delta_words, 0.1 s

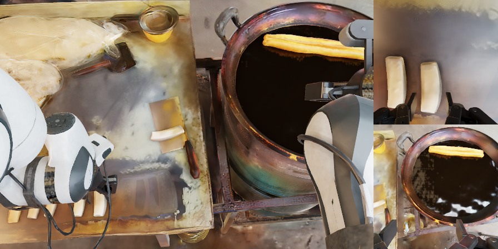R 279 525 337, 3 87 49, 100 0 -6, 90. L -249 939 263, 2 99 -16, 99 0 16, 48. Camera 970, 0 88 47, 100 0 0

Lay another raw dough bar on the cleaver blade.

L right 1 down 1 away 2 tipaway 0 close 1
